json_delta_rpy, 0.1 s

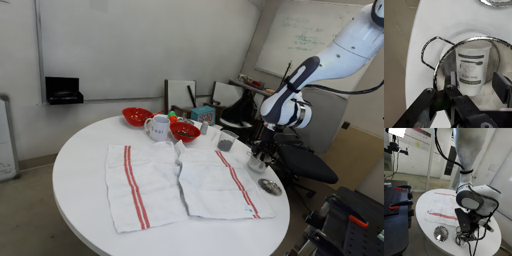R 491 -338 46, 0 0 -100, 37 93 0, 46. Camera 256 511 473, 56 -72 -41, -69 -68 25

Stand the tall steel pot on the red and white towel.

{"arm": {"position": {"x": 0.2, "y": 2.4, "z": 17.7}, "rotation": {"roll": 0.1, "pitch": 0.1, "yaw": 0.7}, "grip": 0.35}}
